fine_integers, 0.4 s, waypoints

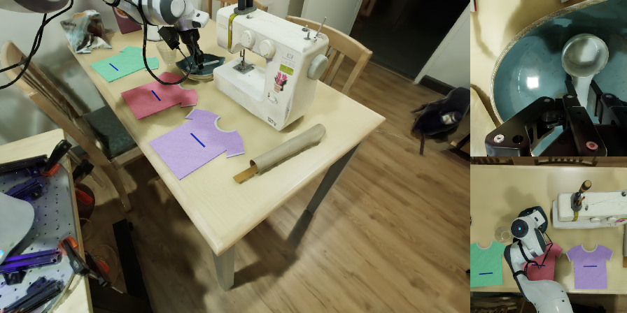R 686 437 33, 20 0 -98, 0 100 0, 18. Camera 351 -428 552, 32 53 -78, 86 -50 1
68601,43706,3347,-6,29435,-65,1830

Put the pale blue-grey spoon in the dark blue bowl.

68698,43813,3535,19,29417,-52,3
